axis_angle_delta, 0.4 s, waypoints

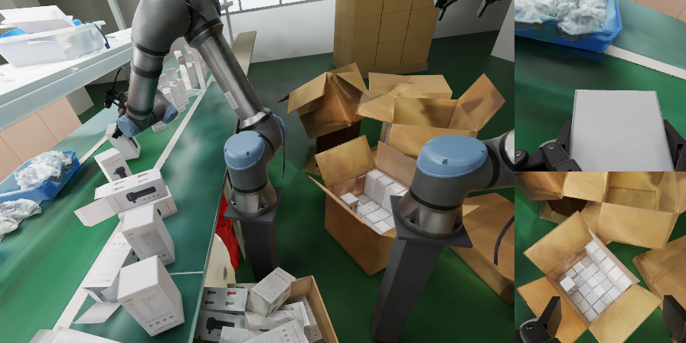R 376 -311 1176, 51 1 -86, 0 -100 -1, 88. L 199 917 901, -11 76 -63, 88 37 29, 75. Camera -566 5 1314, 76 29 -59, 26 -96 -13

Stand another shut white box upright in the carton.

left position: -0.1 0.0 1.7; rotation: 0.50 -0.87 -0.01 2.8; gripper: 7.4
